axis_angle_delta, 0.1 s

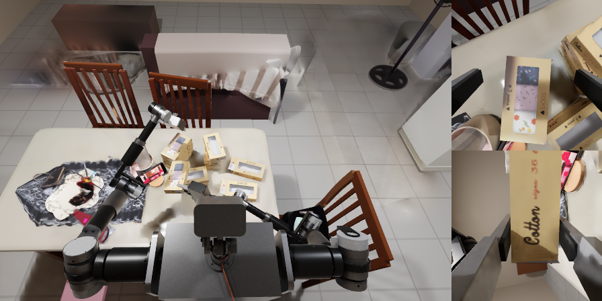R 402 190 193, 44 87 -21, -10 -19 -98, 35. L 733 230 265, 39 -18 -90, -41 -91 0, 82. Camera -132 4 1282, 57 -3 -82, -2 -100 2

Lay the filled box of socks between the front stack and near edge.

right position: -4.4 -2.5 -1.2; rotation: -0.44 0.21 0.88 6.8; gripper: 3.2
left position: 0.1 0.0 0.2; gripper: 8.2
